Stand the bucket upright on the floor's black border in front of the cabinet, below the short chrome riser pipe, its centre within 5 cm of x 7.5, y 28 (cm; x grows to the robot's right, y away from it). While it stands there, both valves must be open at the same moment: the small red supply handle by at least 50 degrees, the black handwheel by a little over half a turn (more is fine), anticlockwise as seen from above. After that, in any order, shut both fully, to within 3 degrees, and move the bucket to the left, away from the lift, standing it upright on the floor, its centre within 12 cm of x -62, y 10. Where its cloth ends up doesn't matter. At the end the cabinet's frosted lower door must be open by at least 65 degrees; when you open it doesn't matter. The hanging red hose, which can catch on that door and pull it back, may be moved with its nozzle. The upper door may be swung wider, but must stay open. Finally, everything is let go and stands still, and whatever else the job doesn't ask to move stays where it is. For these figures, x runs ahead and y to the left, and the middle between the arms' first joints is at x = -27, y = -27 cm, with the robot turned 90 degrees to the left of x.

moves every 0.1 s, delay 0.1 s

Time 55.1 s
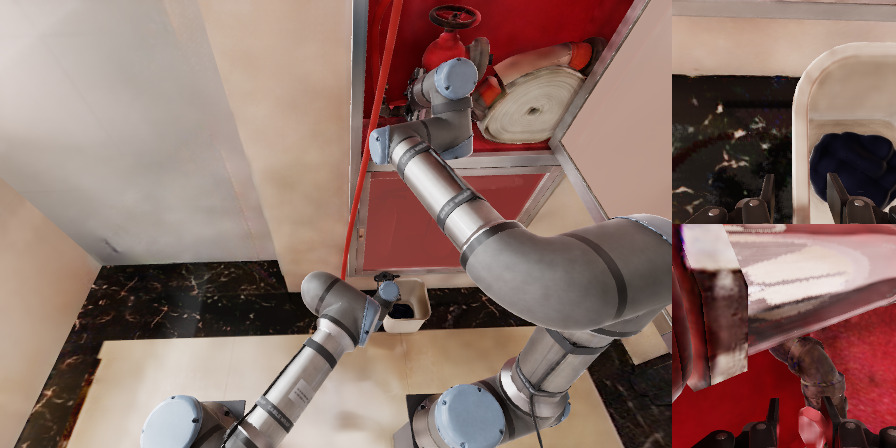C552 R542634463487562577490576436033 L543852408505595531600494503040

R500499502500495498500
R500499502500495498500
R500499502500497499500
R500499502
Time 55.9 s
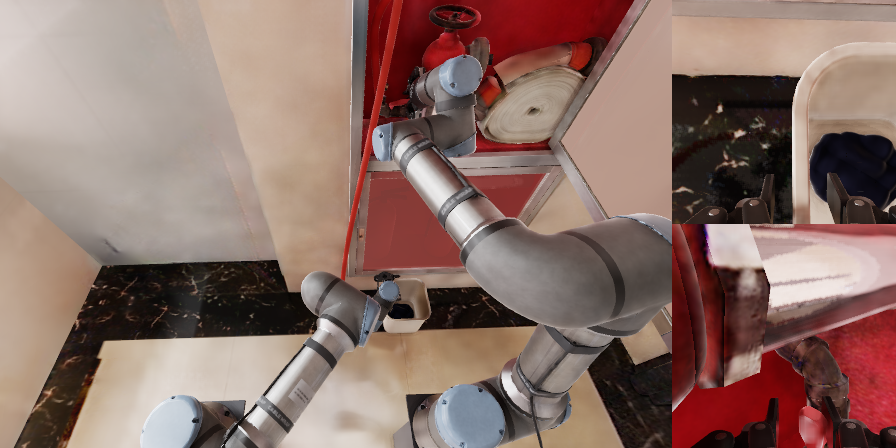C552 R542634463485563576495577436034 L543852408505595531600494503040

R500500499
R500501498
R500501497
R500501496
R500501497
R500502497
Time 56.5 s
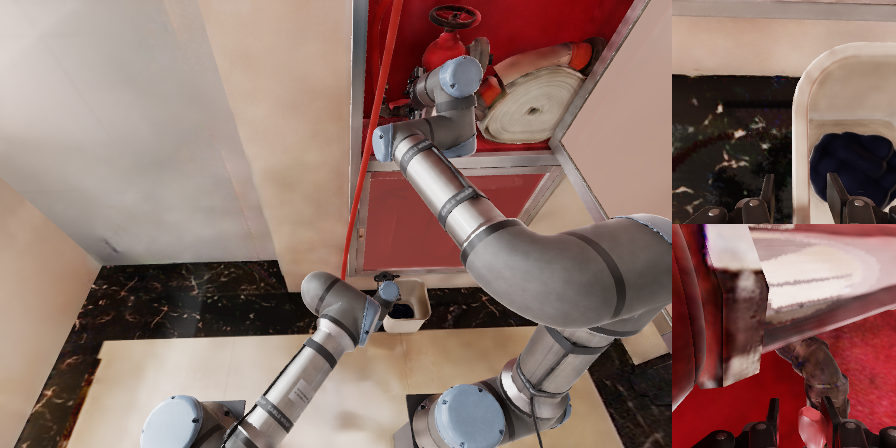C552 R543633463485562577494577436033 L543852408505595531600494503040

R499502498
R499502498
R499503499
R499503499
R499503499
R499502500
hold
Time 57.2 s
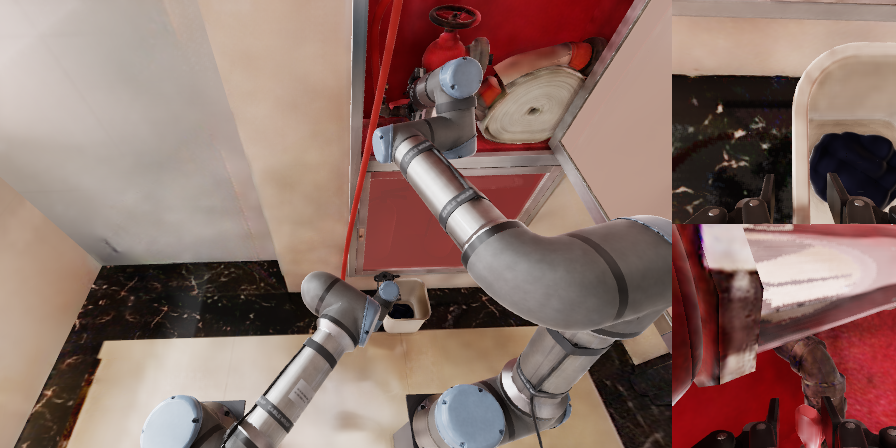C552 R542634462485562577494577436033 L543852408505595531600494503040

hold
hold
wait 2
R500500499 L500500500500500500460
R500501497 L500500500500500500460
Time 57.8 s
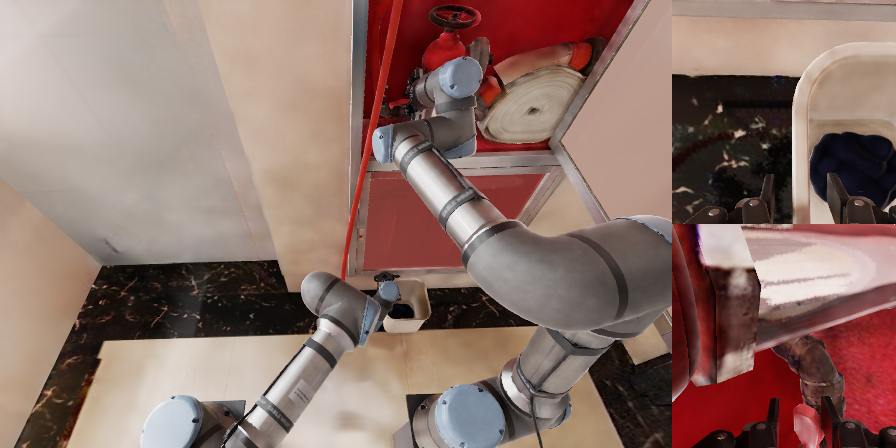C552 R542634462485563576494577436033 L543852408505595531600494503040

R501499490 L500500500500500500460
R502496483
R503488475 L500500500500500500475
R504481469 L500500500500500500489
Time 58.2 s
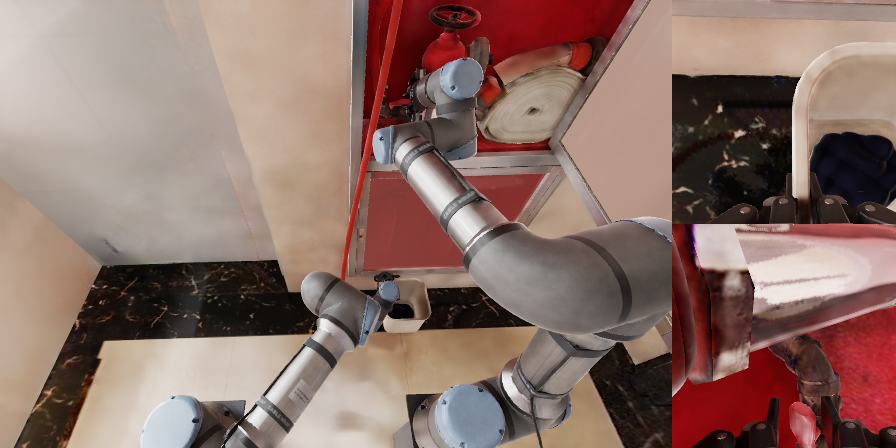C552 R543633460485563577494577436033 L543852408505595531600494503005

R504481470 L500500500500500500495
R504482473 L500500500500500500495
R503487481 L500500500500500500495
R502492488
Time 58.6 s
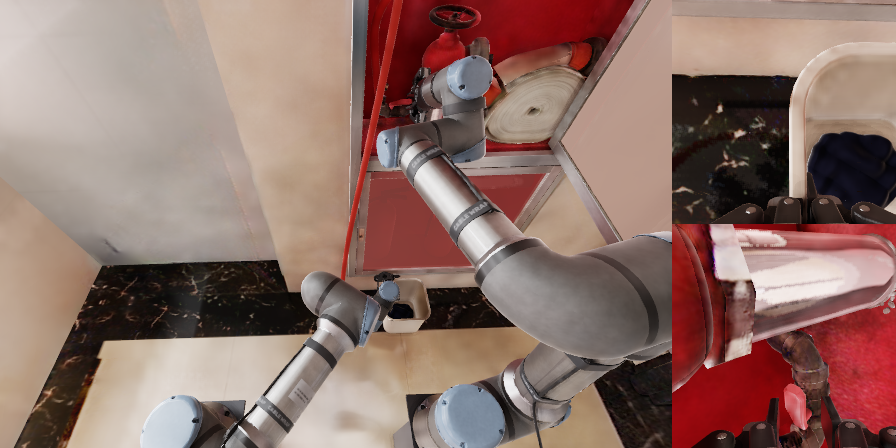C552 R544629453485563577494577436033 L543852408505595531600494503005

R501496493
R501498496
R501499498
hold
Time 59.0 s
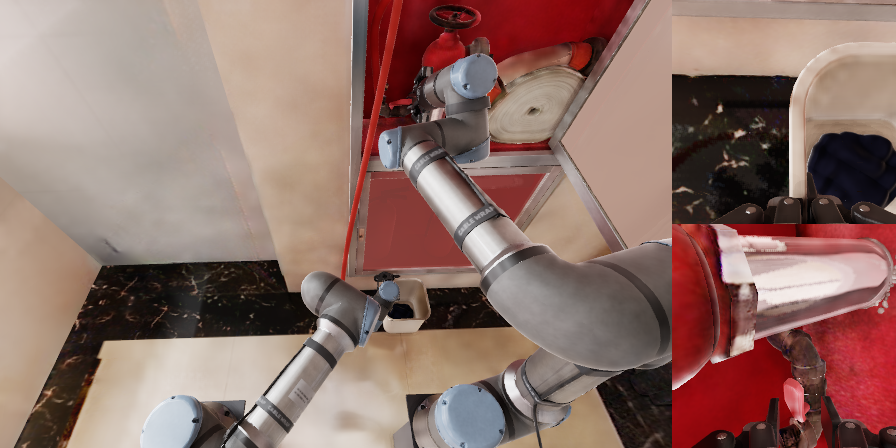C552 R544628452485563577494577436033 L543852408505595531600494503005

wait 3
R501498498 L500497499
R501496495 L500495498
R502494488500499498500 L498489494
R503493482501497496500 L497484492
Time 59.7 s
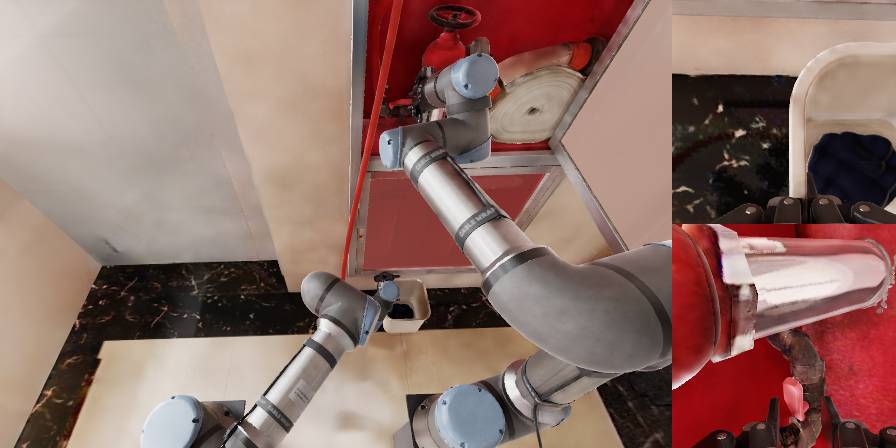C552 R544627451485563576494577436033 L543851407505595530600494503005

R503497472502493492508 L492476484501501500495
R503501465504488488508 L487471476501502500495
R503511459506483482508 L477468462501503500495
R502519455508479478508 L468466451500505500495
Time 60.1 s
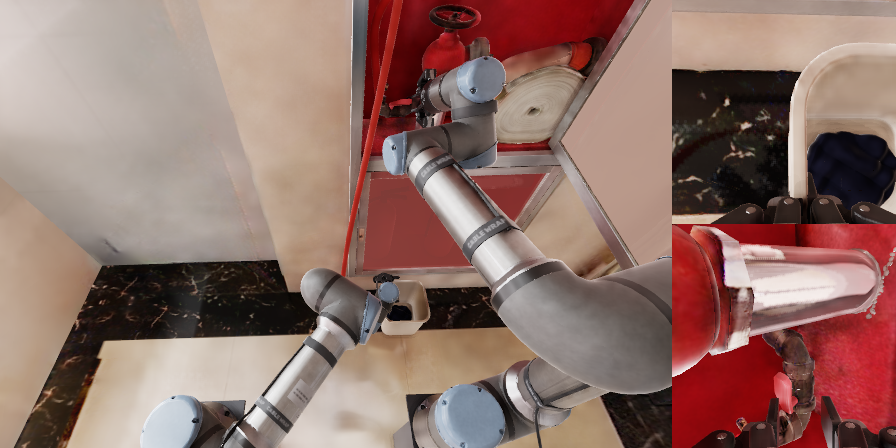C552 R546627444484562577504578438037 L540846403505595531600494502005

R501531452509474473500 L457468438500506499495
R499541450511471469500 L448470428500508499495
R496550454511468466500 L441474426500509499495
R492557457512467465500 L435477428500509499495
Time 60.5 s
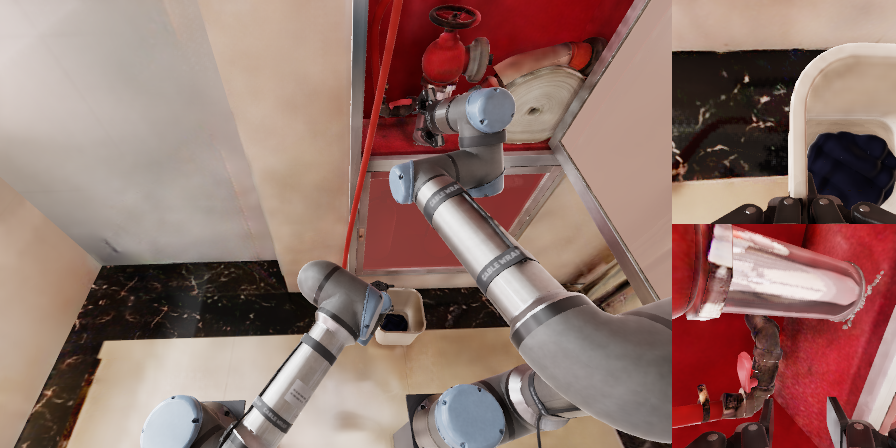C552 R547635433481559578535579449041 L530840387507595530600494497005

R487563466512467465500 L426480435500510500495
R482568474512468466500 L418482442501511500495
R477573484511469467500 L407485455501512500495
R472577492511470468500 L399487465501513500495
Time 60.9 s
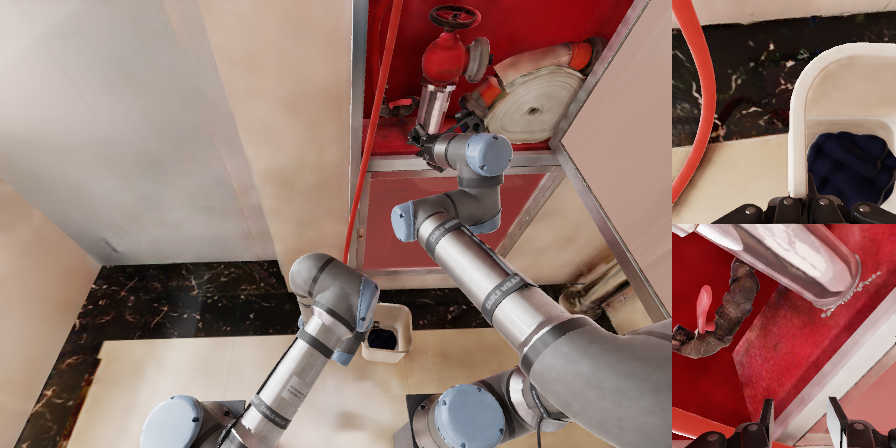C552 R544650425476557579567568471041 L513836371509595529599494488005

R469581498510471469500 L391488477500514499495
R466583502510471470500 L385491484500515500495
R465584503510472470500 L384493488500515500495
R464584504510472470500 L385493491500514500495
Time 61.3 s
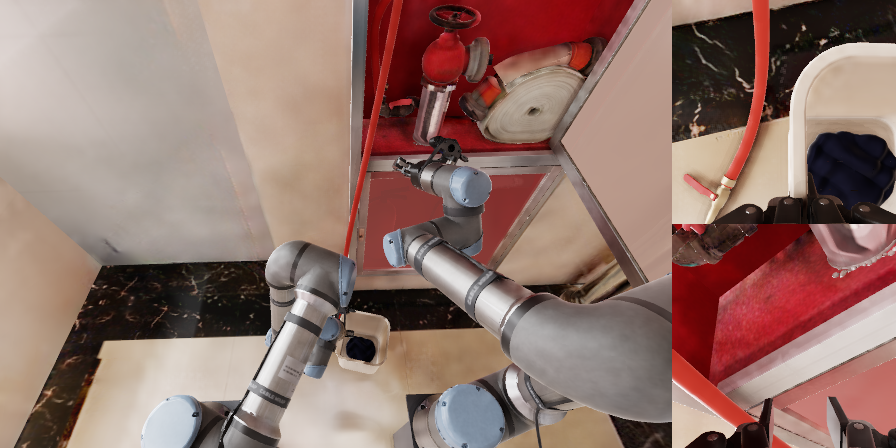C552 R536669424471556578586550496041 L486833365513595528597494477005

R465583505510472471500 L384495495500514500495
R466581505510473471500 L384496497500514499495
R467578505510474473500 L383499501500514499495
R468576505509475473500 L384502505501514499495
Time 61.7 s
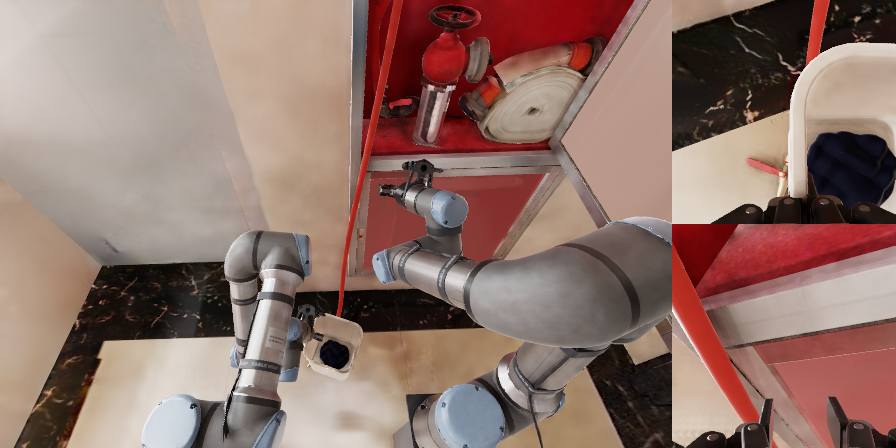C552 R528689425467556576594527520041 L458832363516595526594494465005

R471568504508478476500 L388505509501513499495
R474560504507480479500 L391508513501512500495
R480546503505485484500 L392511517500512500495
R485535502504488488500 L392513519500512500495
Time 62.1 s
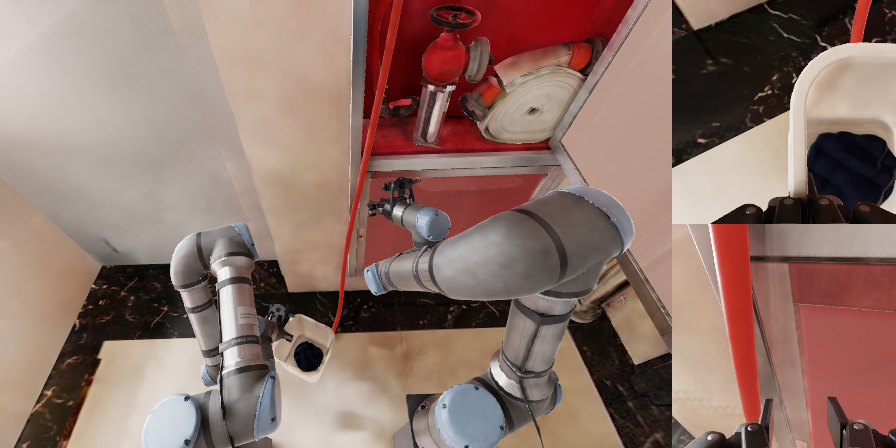C552 R522705426464557574592507539041 L431834364519595525589494455005

R490522501503492492500 L390514523500512500495
R494513501502495496500 L388514525501512500495
R496507501501497498500 L392514525501512500495
R497504501 L396513524501511500495
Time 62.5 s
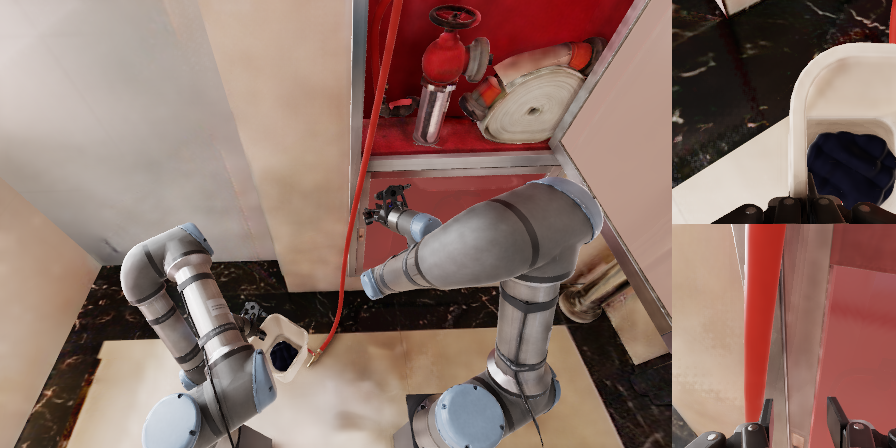C552 R520710426463558573590501544041 L405838369521595522584494446005

R498502501 L410511520501510500495
L423509517500508500495
L441507513500506500495
L456505510500504500495
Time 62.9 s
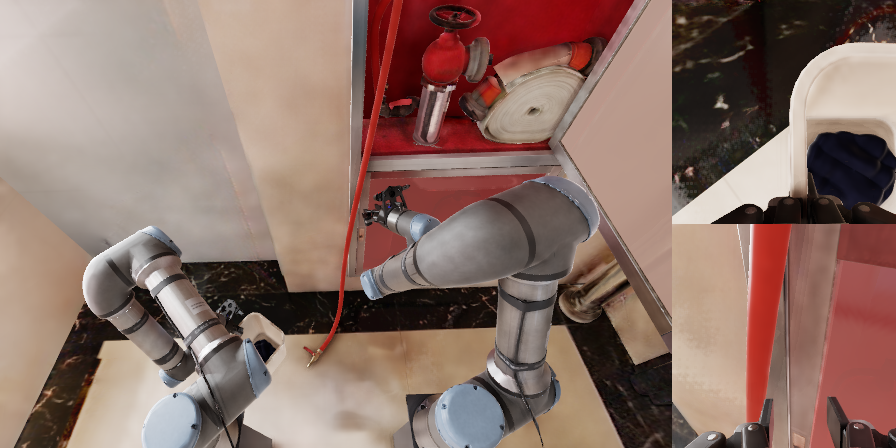C552 R519710426463558573589501545041 L384841372523595521580494440005

L471503507
L482501505
L490500503
L494500502
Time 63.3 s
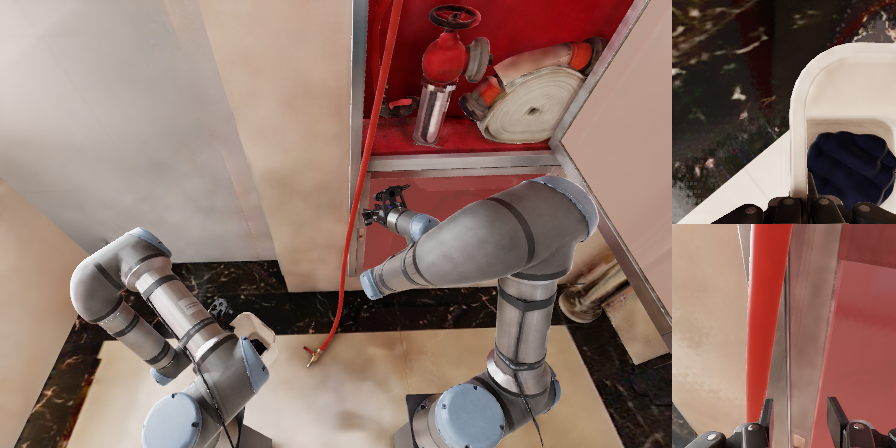C552 R519710426463558573589501545041 L377842374524595520579493438005

L496499502
L497499501
L498499501
hold
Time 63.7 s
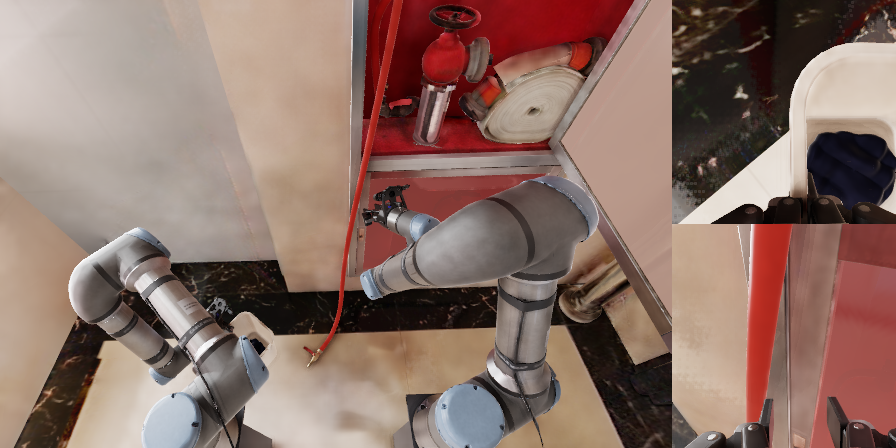C552 R519710426463558573589501545041 L377841374524595520578494438005

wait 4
R500500503 L500503500
R499500506 L500506500
R498500513 L500513500
R497500520 L501520499
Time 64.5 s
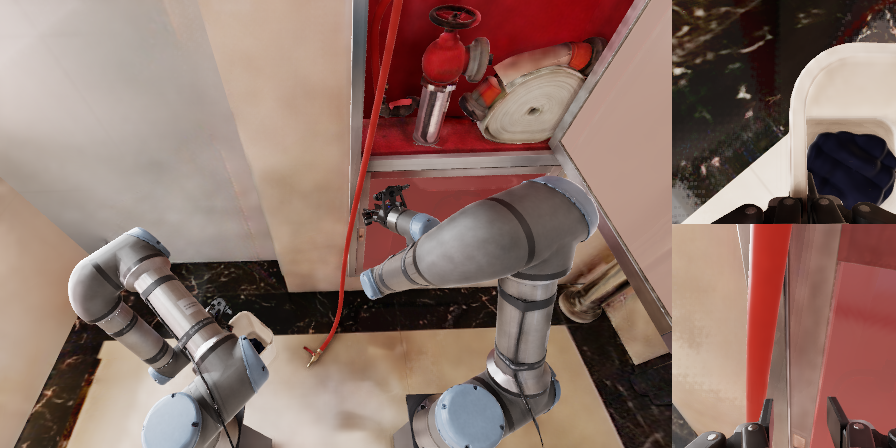C552 R519710427463558573589501545041 L376842374523595521578494438005

R497501524 L502524499
R497501525 L502527499
R497501523 L502524499
R497501520 L502520499
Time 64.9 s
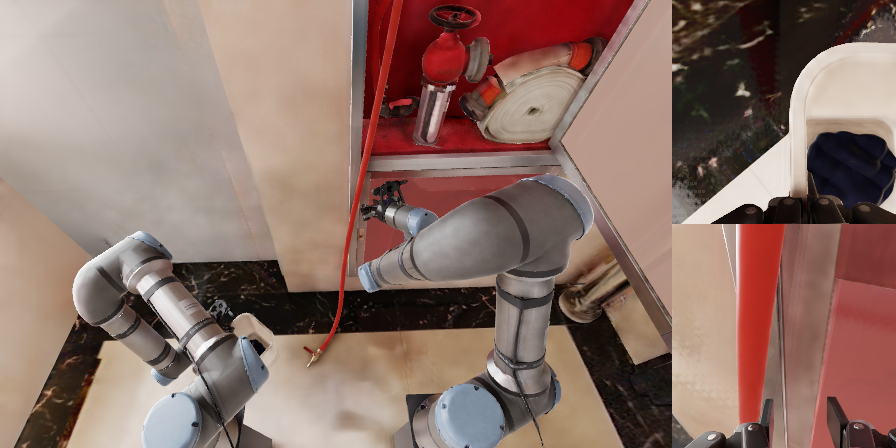C552 R518710432463558573589501545041 L376847374523595521578494438005

R496501515 L502515499
R495501511 L502511499
R494501507 L502508498500500499540
R493501504 L502505498500500499540
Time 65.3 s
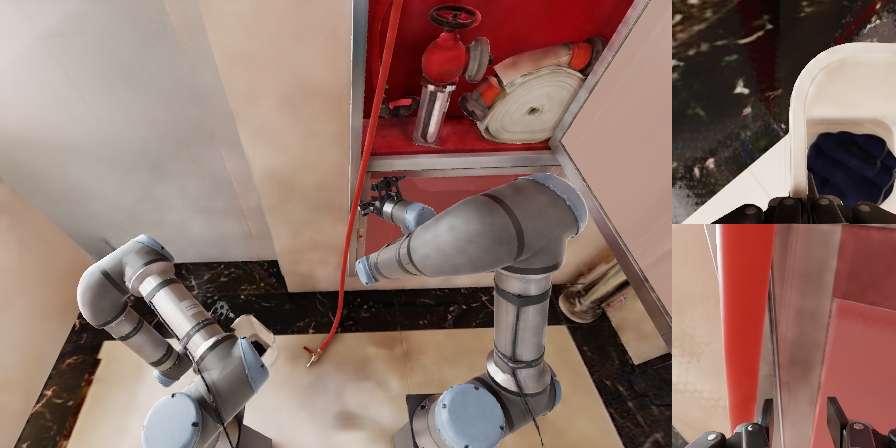C552 R517710436463558573589501545041 L376850374523595521578494438005

R493501502 L502504498500500499540
R493501501 L502502498500500499540
R495502501 L502502499500500500532
R497502501 L502501499500500500517
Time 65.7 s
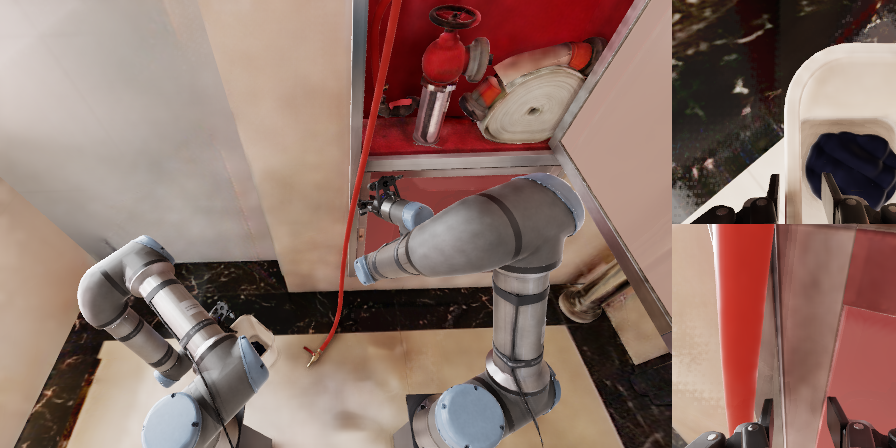C552 R515710436463558573589501545041 L376851374524595521578494438045

R498502501
hold
hold
hold
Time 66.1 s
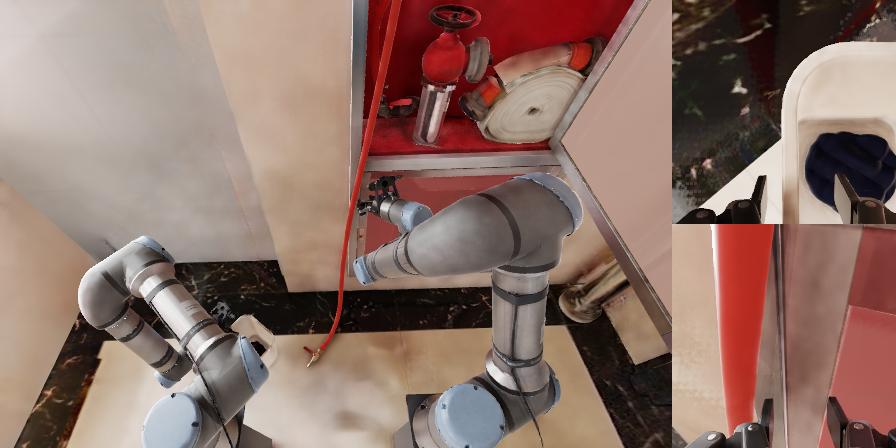C552 R515711436463558573589500545041 L377851374524595521578494438050

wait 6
R498500499 L499496500
R497500499 L499492500
R497500497 L499480500
R497500495 L499469501
R497499489500498500500 L506453501501502499500
R497499484500497500500 L513441501501504497500
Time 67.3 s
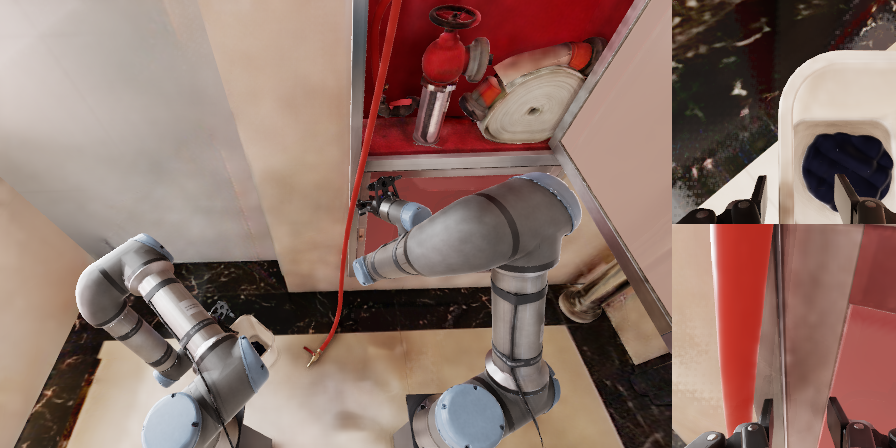C552 R515711436463558573590500545041 L377846374524595521578494438050

R497499476500495500500 L528430502503508495460
R498499470500494500500 L542424502504511492460
R499499462500493500500 L559419503506515490460
R499499457500492500500 L572417503507518488490
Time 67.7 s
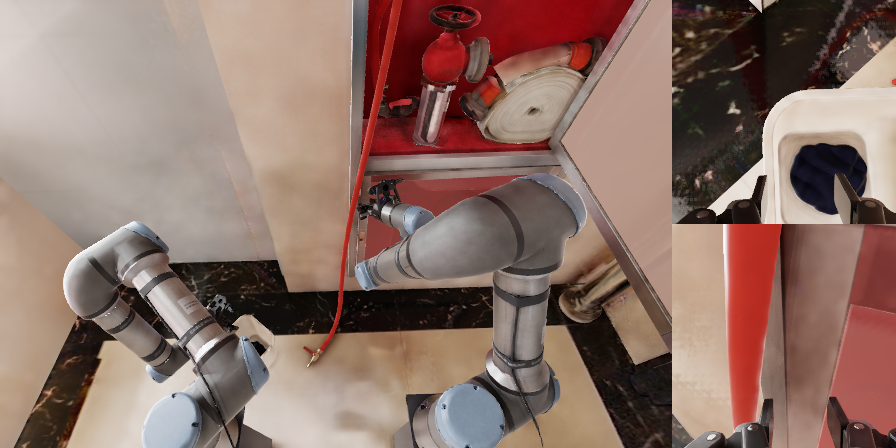C552 R515711430461558572588500547041 L384829374529593521574492433035

R500499453500491500500 L581416503508520486464
R501499451500490500500 L587416503508522485479
R502499450500490500500 L591417503508523484490
R503499450500490501500 L593418503509523484490
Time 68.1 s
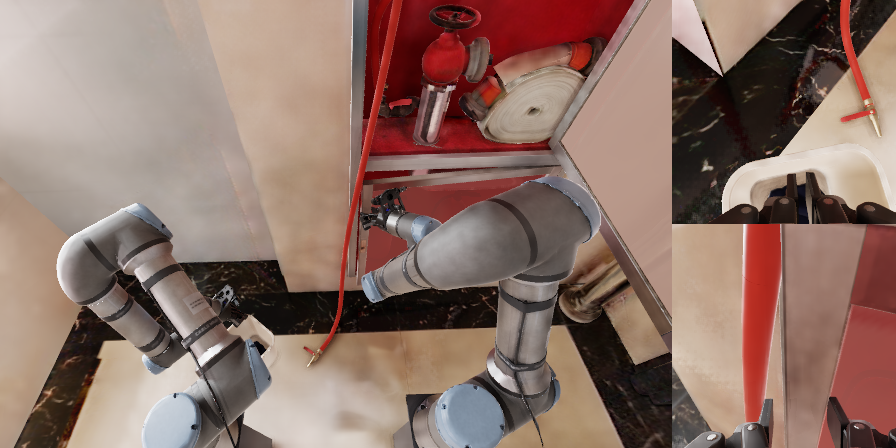C552 R516711420457558569585500553041 L403810376543588521560489421001

R504499450500490501500 L594425505508522485500
R505499450500490501500 L595431506508521486500
R506499449500490501500 L600438508508520486500
R507499449500490500500 L604444510508520486500
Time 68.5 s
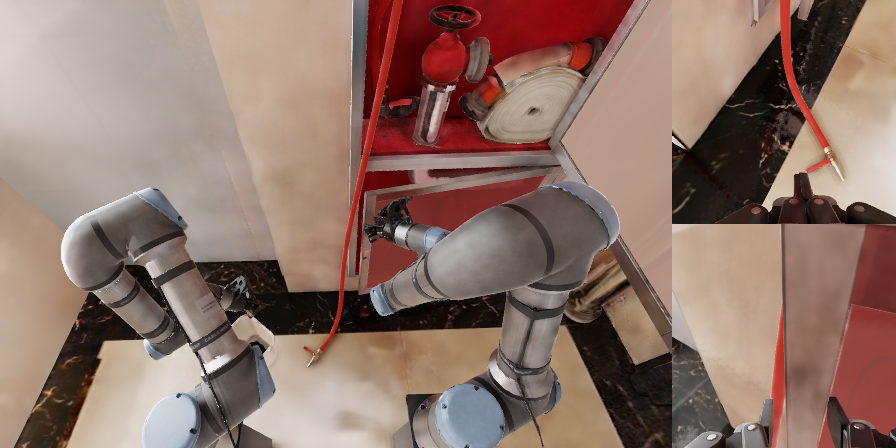C552 R518710408451558566580500559041 L426792379557580518543489411000

R508499449500490500500 L609448512508519486500
R509499450500490500500 L613452513507519486500
R509499453500490501500 L615453515507519486500
R509499455500491501500 L616455516507519487500
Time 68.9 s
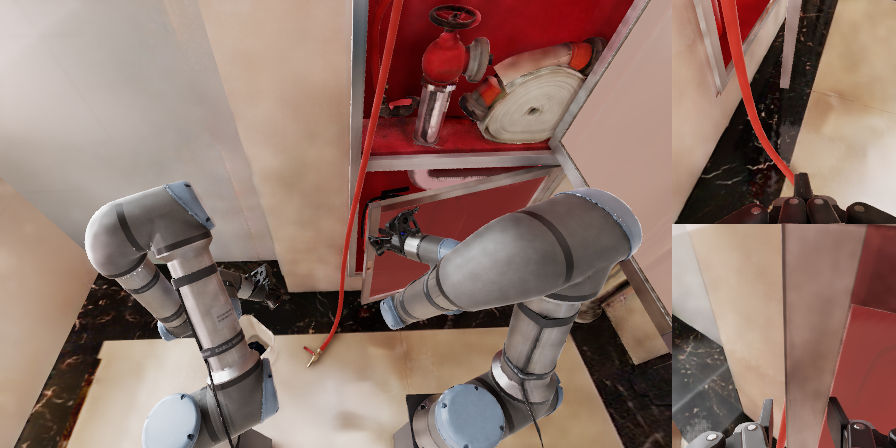C552 R521710397447558562576500565041 L452780382568572513527491404000

R508499461500492501500 L616455516507519487500
R507499466500493501500 L615456516507519487500
R505499473500494500500 L604460514507517488500
R503499479500496500500 L594464512506516489500
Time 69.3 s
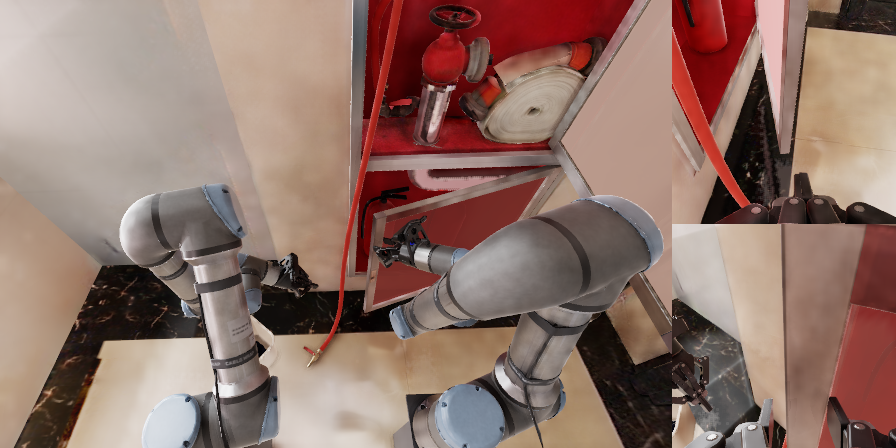C552 R524710388443558559572500569041 L479770388577564505511495401000

R501499486500497500500 L574471509505512491500
R500499490 L557477507504509493500
R499499494 L537485505502506496500
R498499495 L522491503501504497500
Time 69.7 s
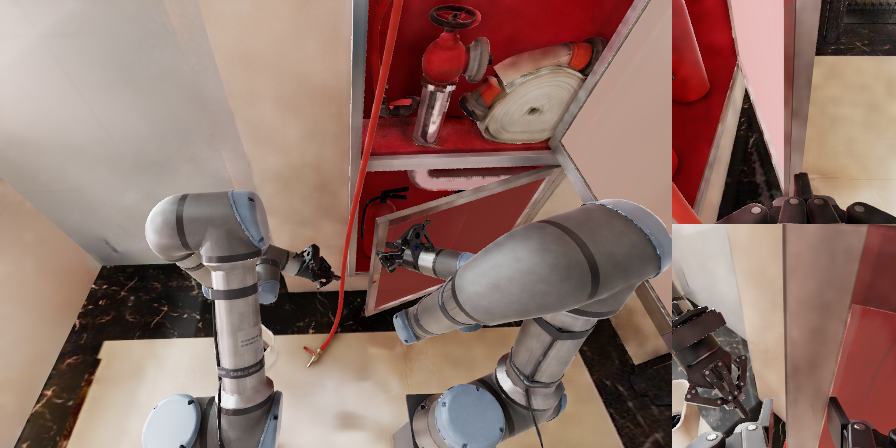C552 R525710386443558558571500570041 L496763390581558500501499400000

R498499496 L512496502
R498499497 L506498501
R498499497 L503499501
R497499497
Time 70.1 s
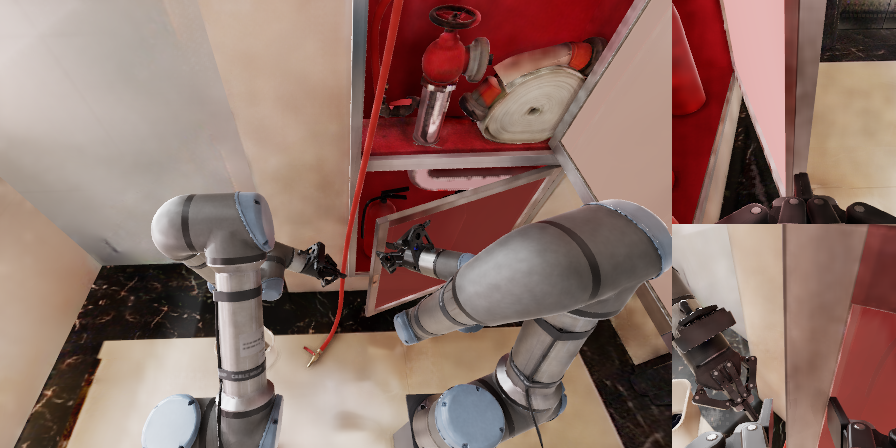C552 R525710385443558558571500571041 L499762391582557499499499400000

R497499498
R497499498
R497499498
R497499498
R499499498 L503500501
R500499498 L507500503500501500500
R503496496 L518500507500503500500
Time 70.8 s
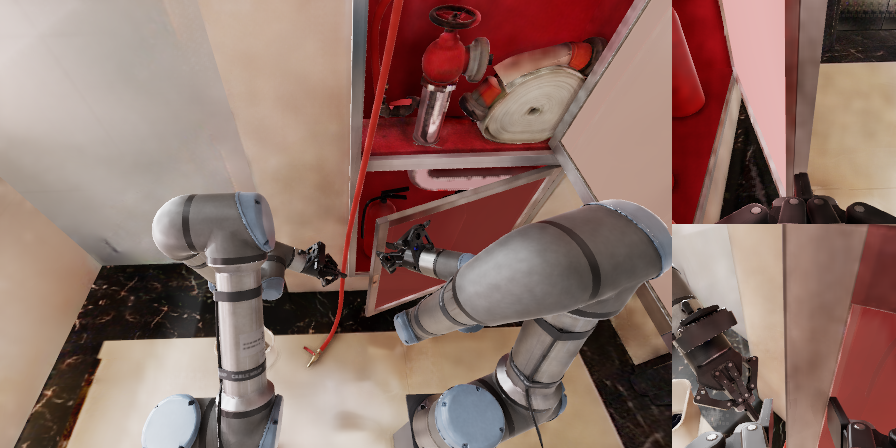C552 R525710385443558558571500571041 L499762391582557499499499400000

R506494494 L528500511500506500500
R511483488 L539500514500508500500
R515474482 L547500516500510500500
R523458477498503499540 L553500516500511500500
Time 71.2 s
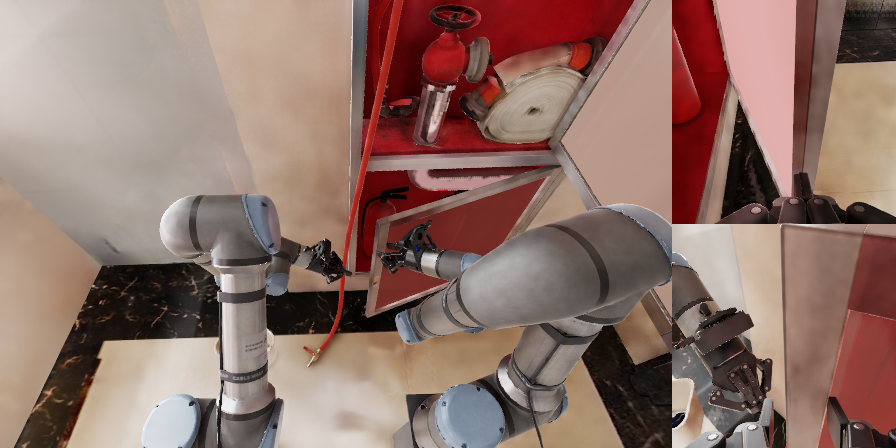C552 R527708383442558557570500571041 L506762394582557494494500400000

R529445474497506499540 L556500515500512500500
R538430474495512497540 L555500511500512500500
R545419476494516496540 L552500506500511500500
R551411478492520495539 L543500497500509500500
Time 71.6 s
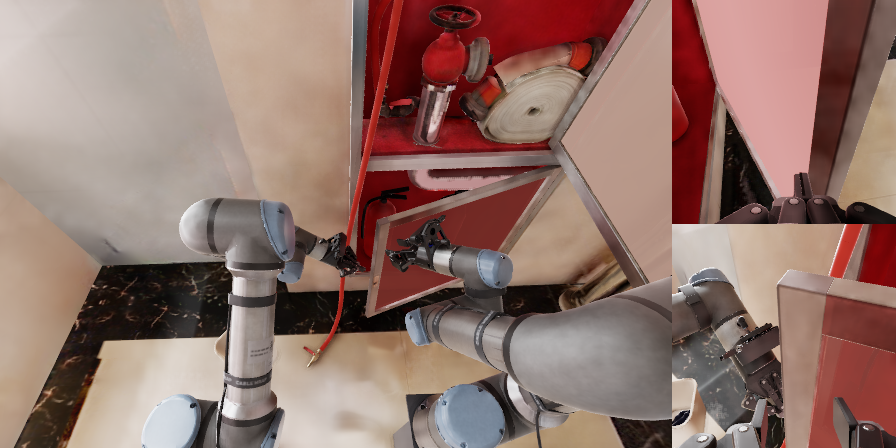C552 R534694378446560559574501567064 L519762398581557486484500401000

R555405479492523494524 L536500489500507501500
R559403480491525494509 L527500482500505501500
R561402480490526494508 L521500476500503501500
R567404481489527495500 L518500472
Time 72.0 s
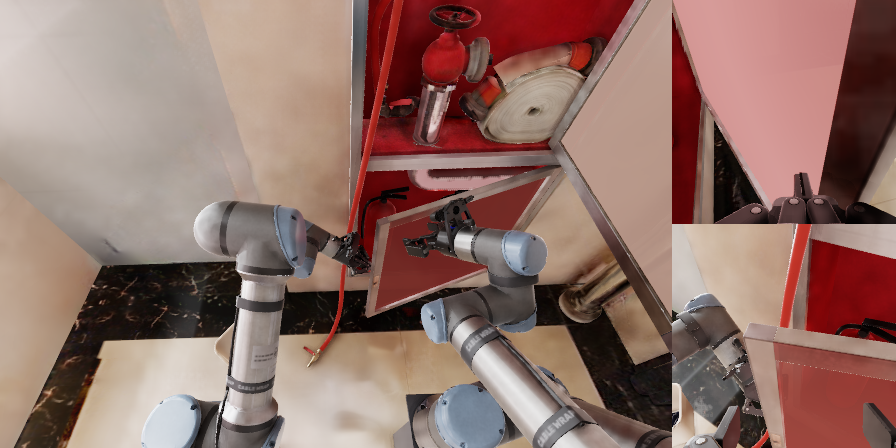C552 R547672375461567563586501552088 L528762396580557482478500402000

R572407482489528495500 L516500469
R578411483488529496500 L517499465
R582415484487530496500 L518498464500501500500
R581422486487529497500 L521498459
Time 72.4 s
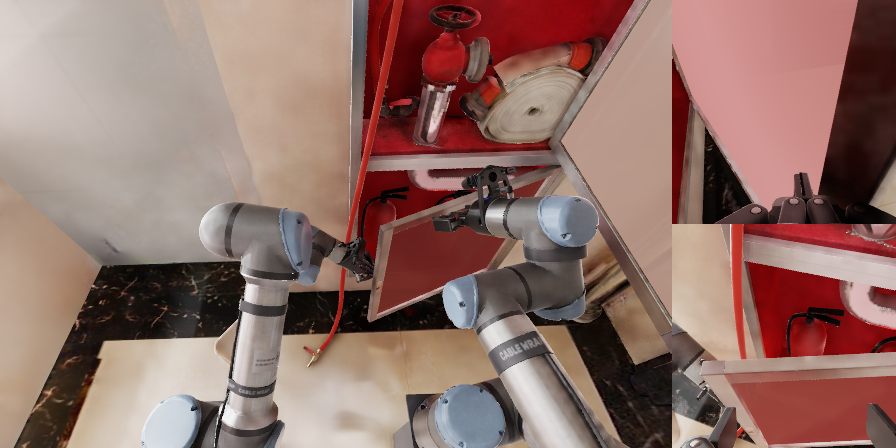C552 R564650373479574563595501530088 L532762388580557481477499403000

R578428487488528497500 L524498454
R564443490490523498500 L529498448
R551456492492518498500 L533498442
R534471494495512499500 L539498436
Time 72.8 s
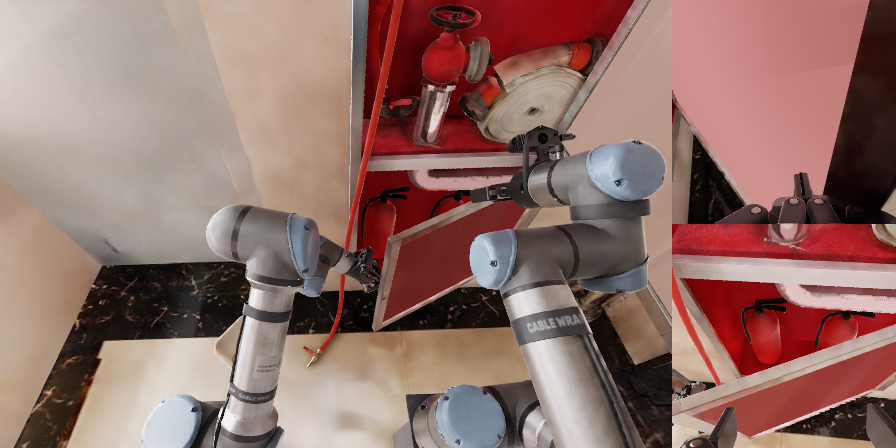C552 R581634371494581559600501509088 L539762377580557480477499403000

R521483496497507499500 L545499431
R511491497498504500500 L552500426
R506496498 L558500423
R503498499 L563500423
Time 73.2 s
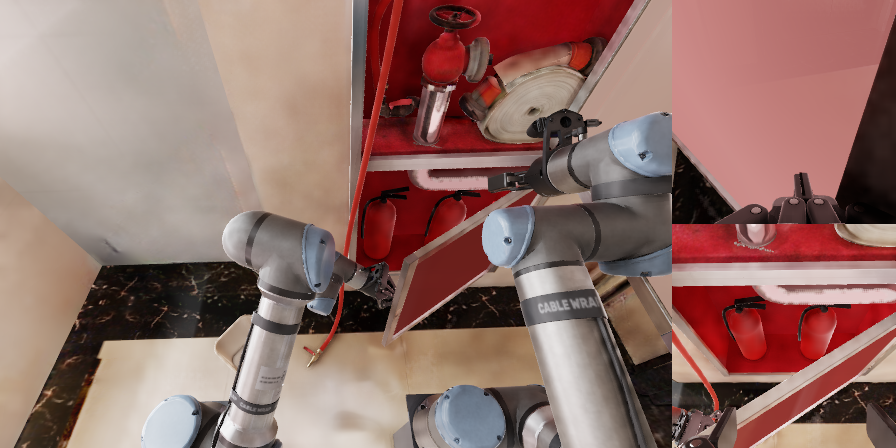C552 R586630371498582557600500503088 L551762361580557481477500403000

R502499499 L566500425
L571500427
L576500429
L581500432
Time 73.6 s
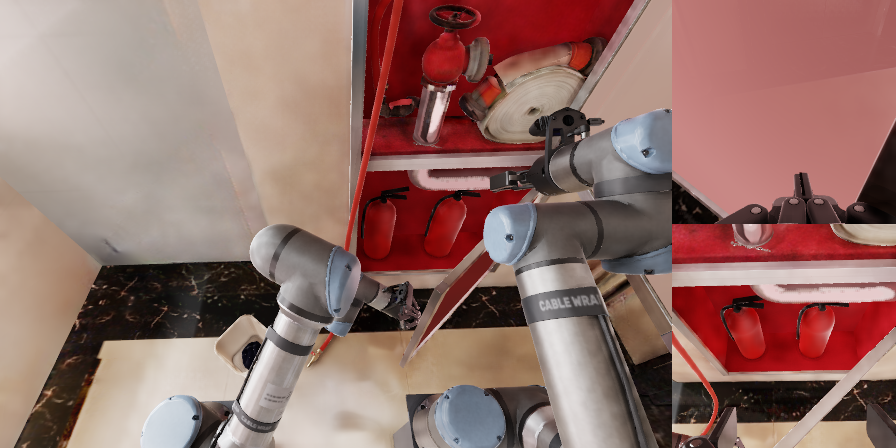C552 R587629370498582557600500503088 L568762344579558480476499403000

L585500434
L586499440
L587499444
L584499452
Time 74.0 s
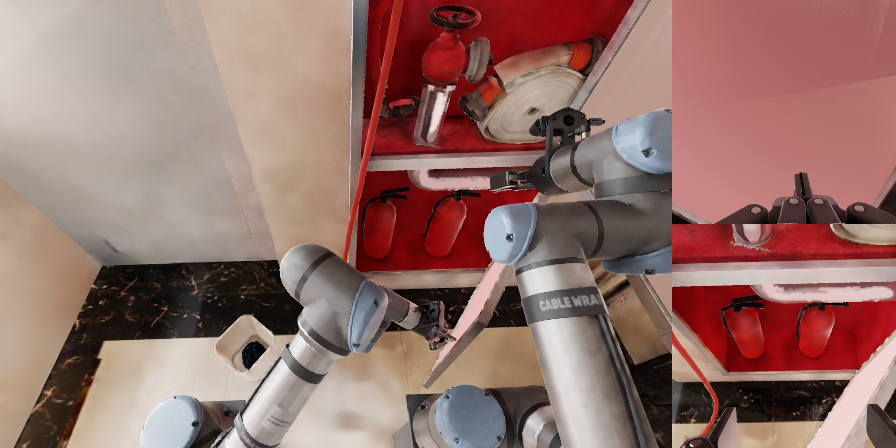C552 R587629370498582557600500503088 L589762330579558480476499403000

L582499458
L577499465
L573500470
L566500476
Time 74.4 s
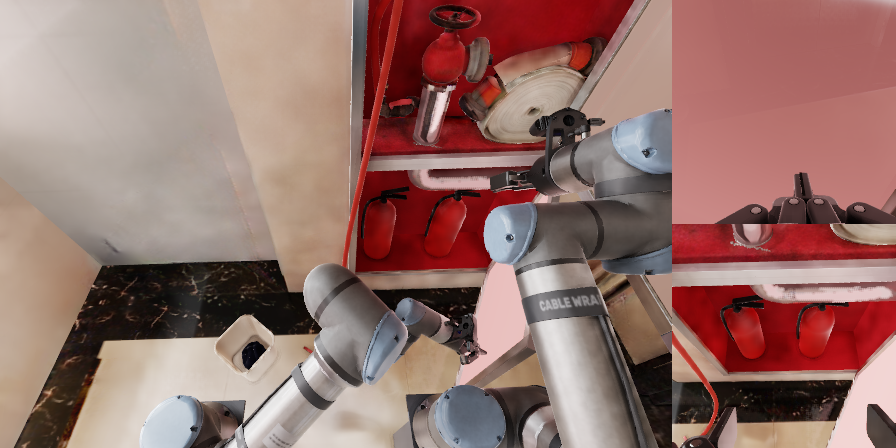C552 R587629370498582557600500503088 L609762321580557480476499403000

L561500480
L550499485
L541498489
L521496495
